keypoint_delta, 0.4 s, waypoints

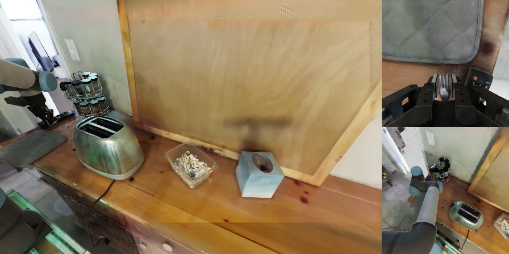R -722 478 674, 0 100 0, -97 0 24, 19. Camera 533, 3 57 82, 100 -5 0

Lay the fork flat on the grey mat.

R490497347483500504519500496
